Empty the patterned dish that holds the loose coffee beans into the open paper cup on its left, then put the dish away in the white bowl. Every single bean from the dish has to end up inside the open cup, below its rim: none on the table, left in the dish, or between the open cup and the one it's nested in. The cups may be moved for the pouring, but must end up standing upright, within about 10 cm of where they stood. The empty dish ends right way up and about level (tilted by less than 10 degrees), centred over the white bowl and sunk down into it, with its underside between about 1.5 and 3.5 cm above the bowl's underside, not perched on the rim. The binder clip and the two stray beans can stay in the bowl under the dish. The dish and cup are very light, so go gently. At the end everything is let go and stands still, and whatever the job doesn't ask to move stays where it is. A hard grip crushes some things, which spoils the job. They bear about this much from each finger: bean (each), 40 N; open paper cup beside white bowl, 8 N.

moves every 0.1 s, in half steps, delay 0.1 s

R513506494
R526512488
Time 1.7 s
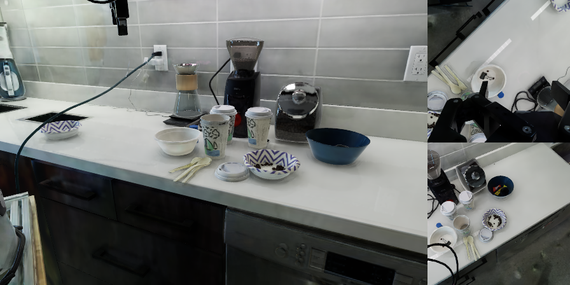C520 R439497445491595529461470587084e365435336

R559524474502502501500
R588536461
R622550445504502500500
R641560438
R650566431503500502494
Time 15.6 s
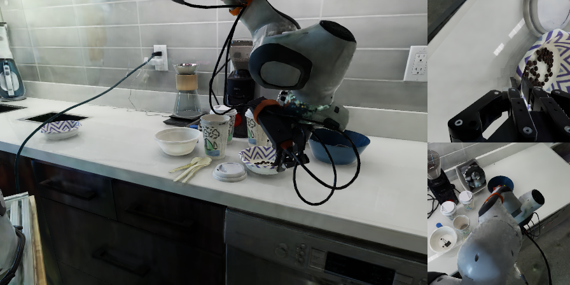C520 R538578415488591539469459586010e446454375

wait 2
R500492500
R500484500
R500462500
R499444502499496502490
R495418508496490502490
R491398514495482504490
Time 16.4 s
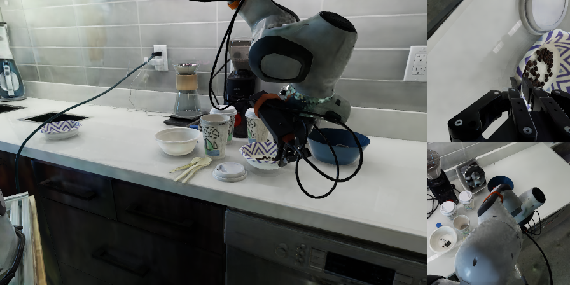C520 R539573415489591540467459585010e445452375

R490384527492474502490
R489380536490468501490
R483386546483466494490
R475392551480464487490
R467406548474470481490
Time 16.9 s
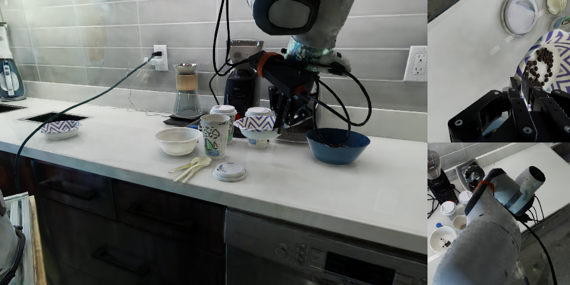C520 R537552420486593533449465579010e438446373

R459414543472476477490
R456430532471486475490
R458442521475492472490
R464454513478496472490
R465460506478500472490
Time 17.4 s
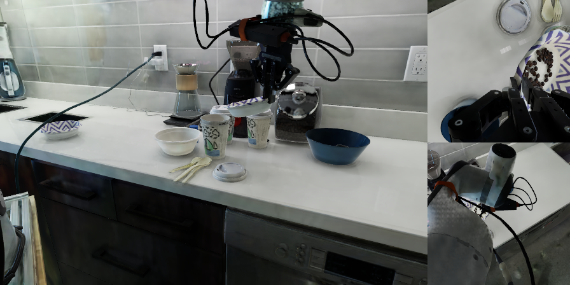C520 R531537429498599516433487573010e426440374

R469464504478502472490
R471466505480504471490
R471466508480504471490
R472468506480504471490
R474468507480504471490
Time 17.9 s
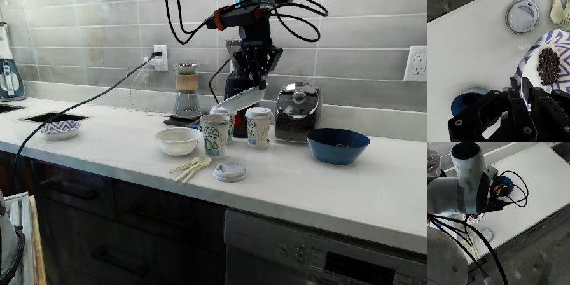C520 R526529431516599503431509572010e416434371

R476468508483504470490
R480472509486506474490
R484476506488506478490
R491482504490506482490
R494488501492506486490
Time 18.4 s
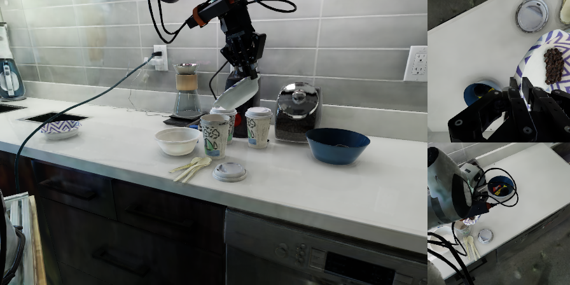C520 R521524433532594492434528570010e409432368

R500494500496504491490
R503498499499504494490
R506498499
R508498498
R508498498
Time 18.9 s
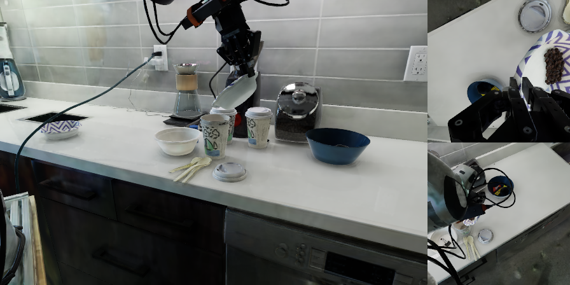C520 R520523433535593490436532569010e408431367

R507498500
R506500502
R504500500
R504500500
R504500500
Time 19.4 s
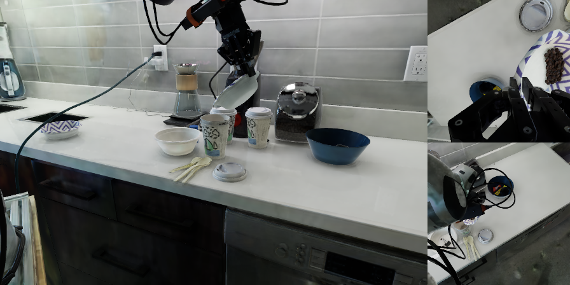C520 R520523433536593489437533571010e408431367

R504500500
R503500502
R503500502
R503500502
R503500502
R503500502
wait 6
